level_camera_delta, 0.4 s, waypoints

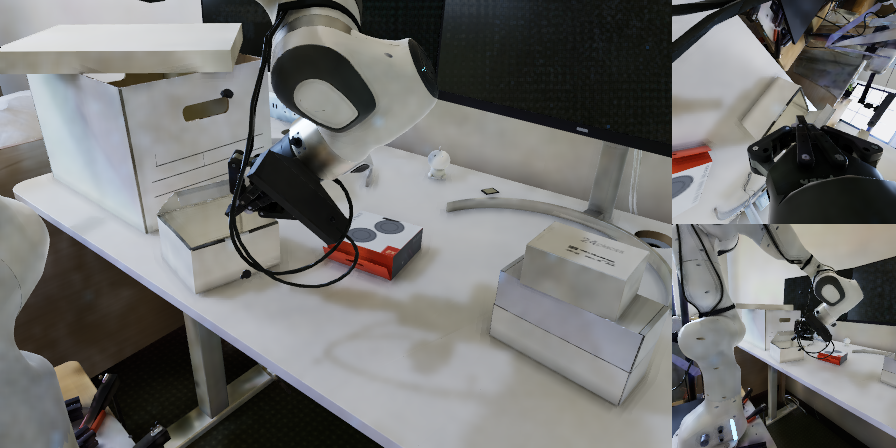R -145 345 683, -70 64 31, -69 -72 -6, 0. Camera 472, 0 48 88, 100 0 0

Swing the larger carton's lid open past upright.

R473494522505500492500
